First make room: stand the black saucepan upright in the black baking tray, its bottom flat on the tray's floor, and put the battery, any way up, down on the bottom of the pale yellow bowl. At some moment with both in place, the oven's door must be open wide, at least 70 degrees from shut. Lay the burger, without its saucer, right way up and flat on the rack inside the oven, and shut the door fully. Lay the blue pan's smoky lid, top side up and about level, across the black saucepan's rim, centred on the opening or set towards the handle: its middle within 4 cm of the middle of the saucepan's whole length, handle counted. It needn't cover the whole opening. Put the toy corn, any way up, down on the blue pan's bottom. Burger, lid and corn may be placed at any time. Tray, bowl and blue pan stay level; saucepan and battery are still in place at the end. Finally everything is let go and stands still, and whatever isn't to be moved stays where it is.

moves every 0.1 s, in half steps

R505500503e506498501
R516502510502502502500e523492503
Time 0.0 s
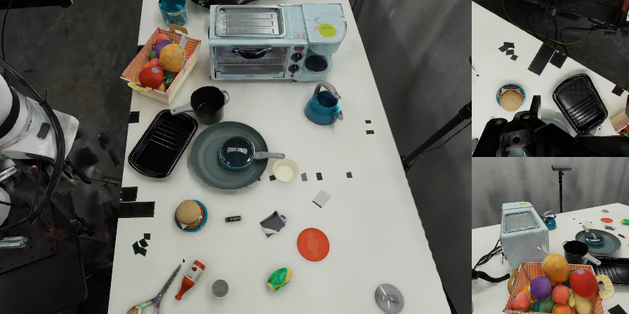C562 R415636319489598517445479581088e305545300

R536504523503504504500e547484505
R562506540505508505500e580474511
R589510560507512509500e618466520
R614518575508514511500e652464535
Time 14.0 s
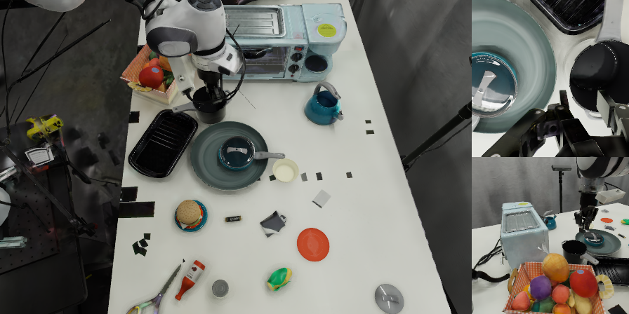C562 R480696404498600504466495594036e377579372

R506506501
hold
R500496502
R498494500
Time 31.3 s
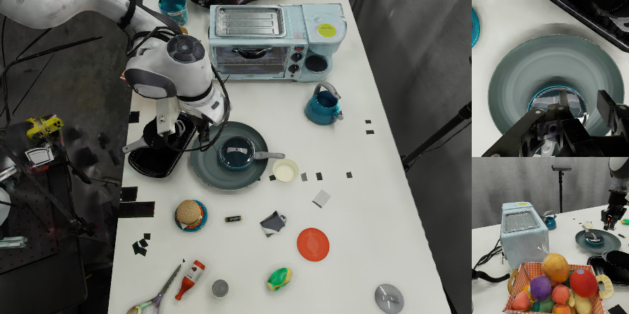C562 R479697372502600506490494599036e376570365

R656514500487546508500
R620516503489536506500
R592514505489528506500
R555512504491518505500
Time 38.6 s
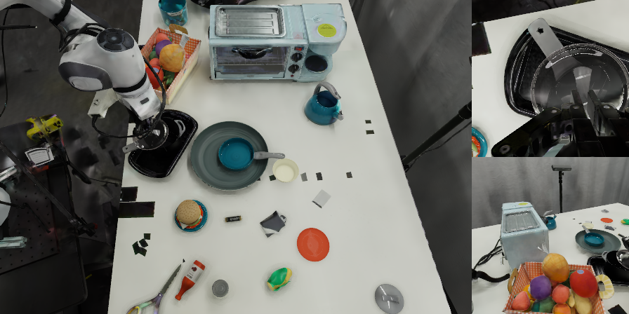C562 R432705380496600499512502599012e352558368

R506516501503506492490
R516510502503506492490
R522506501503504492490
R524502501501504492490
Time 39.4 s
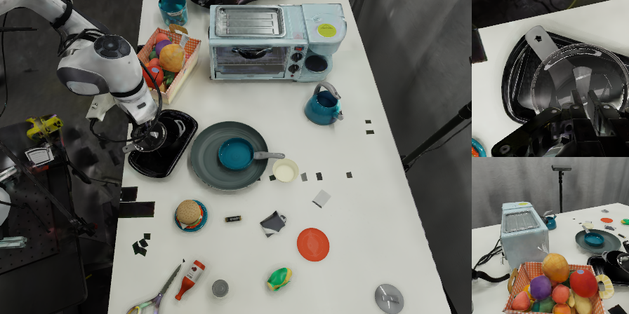C562 R431708380497600501514500599012e353559368

R520498501499502494490
R516498500
R512500502
R508500503
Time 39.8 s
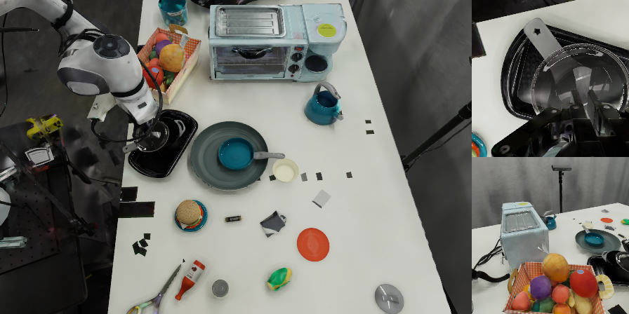C562 R433708380500600500514500599012e353559368

R506498501
hold
hold
hold
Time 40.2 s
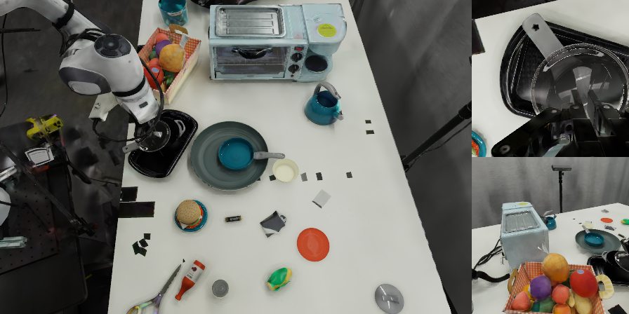C562 R434707380500600500514500599012e354560369

hold
hold
R496500501
R496500501
R496500501
R496500503
R496500503
R496500503
R496500503
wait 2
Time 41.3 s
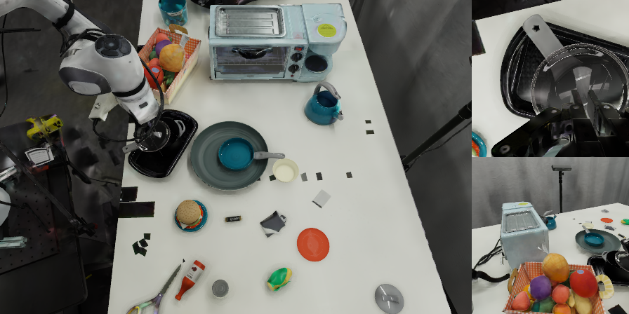C562 R433707380500600500514500599012e354559369

hold
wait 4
R500500498500500500519
R500500498500500500519
R500500498500500500518
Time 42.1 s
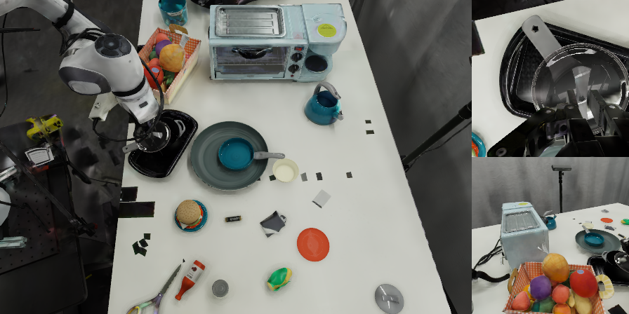C562 R433707380500600500514500599021e353559369

R500500498500500500510
hold
hold
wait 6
R502468498
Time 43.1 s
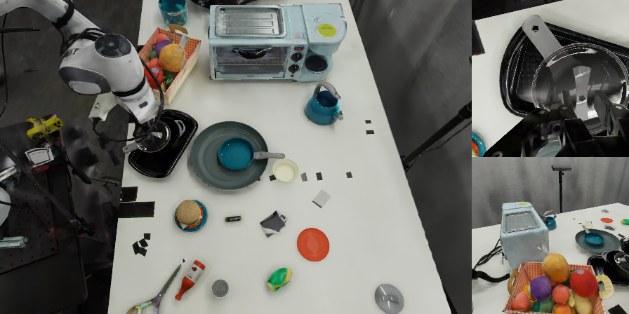C562 R434707380500600500514500599031e353559368

R501438496
R516430484
R523432475502496502500
R550464440505492503500
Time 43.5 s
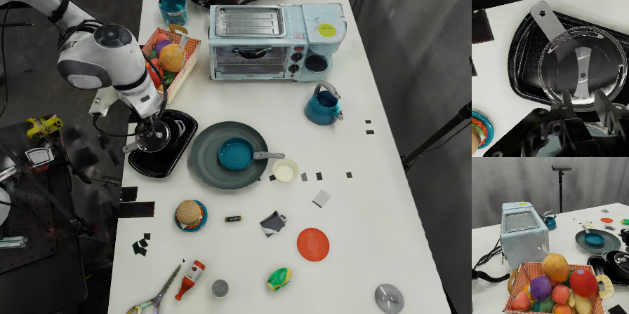C562 R437700378501600499514501599031e351557366

R576490410503488504500
R603510386503484504500
R624520377500480502500
R636530376500480502500
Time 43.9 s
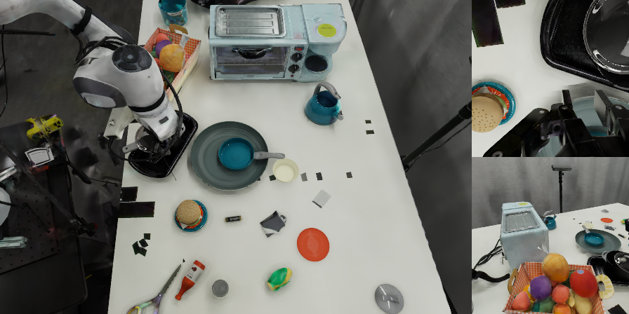C562 R449699363500600500510500599031e360557362

R641538381500478502500
R642544387500478502500
R644548389500478502500
R646550388500478500500
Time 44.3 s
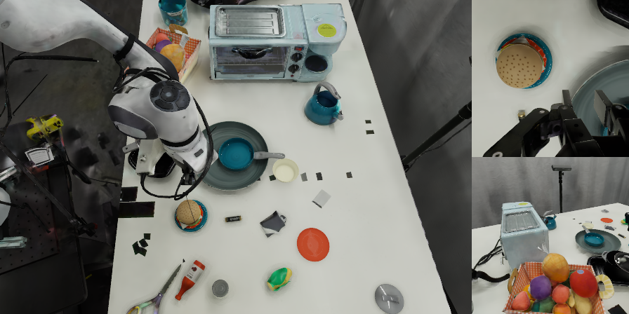C562 R470702340500600500501500600031e377566358

R648552388500478500500
R635550400500480500500
R625546414502482502500
R600540437502484502500
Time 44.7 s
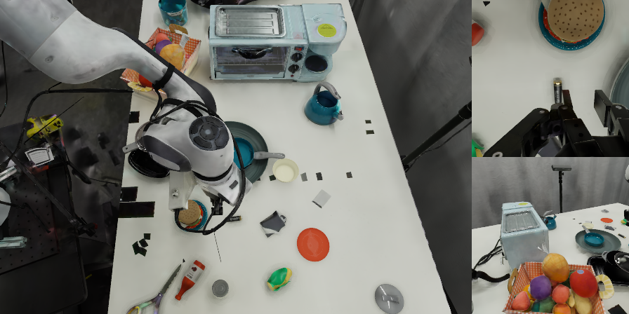C562 R487706323499600499493501600031e391576353

R583536458502486500500
R558528482502490500500
R538522499504492499500
R523518507504494499500
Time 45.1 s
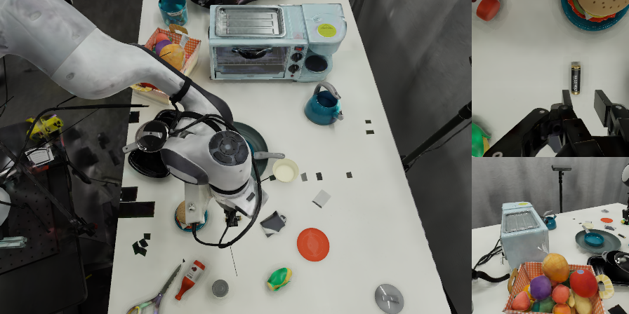C562 R493708318499600498490501600031e397582350

R518514510504496499500
R513512508
R513510506
R510510503
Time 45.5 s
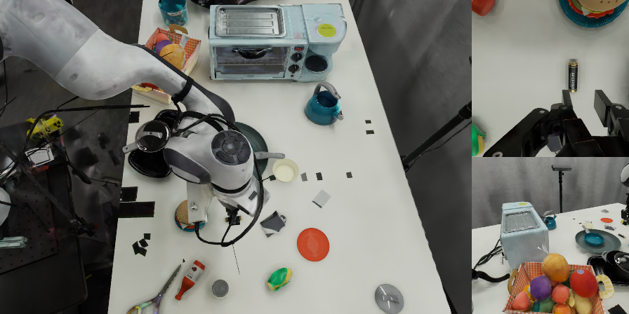C562 R495709319499600499489501599031e397583350

R508508499
R504504497
hold
hold
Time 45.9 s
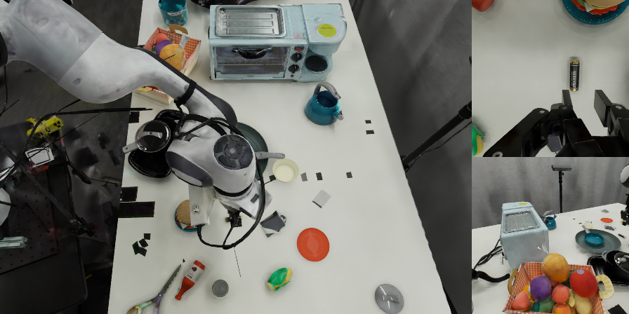C562 R496710319499600500489500599030e398584349

R499498504
hold
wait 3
R498526500
R498552502500498500500
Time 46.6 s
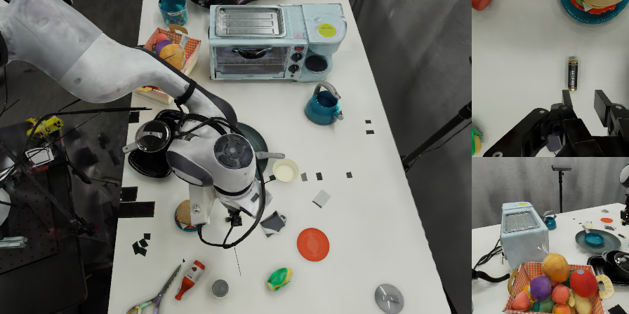C562 R495711320499600501489499599030e399585349

R500582502
R504602497
R511596490495496497500
R514584488495496495500
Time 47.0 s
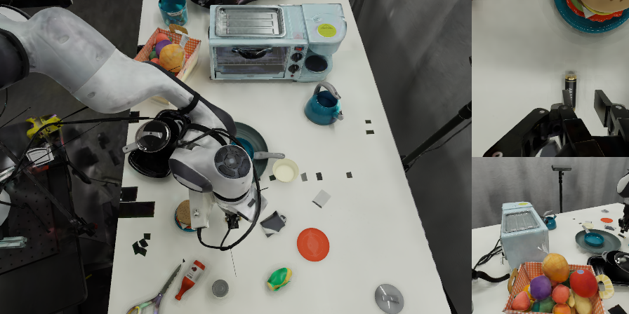C562 R493723321497600502488498599030e401591350

R519560489495498495500
R521542491497498494500
R521526493499498494500
R519518493499498494500
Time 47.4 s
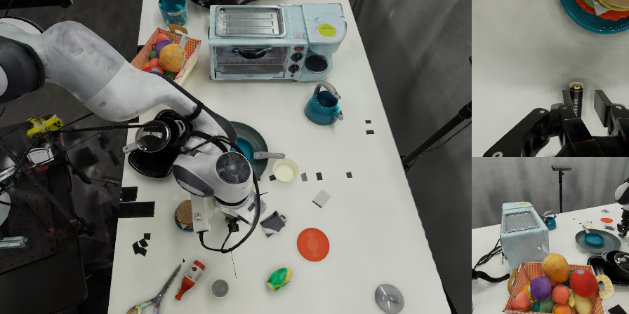C562 R494730321497600501487499599030e403596349

R517512492499500494500
R515508492497500494500
R515506492497500494500
R513506492497500494500
R513506492497500494500
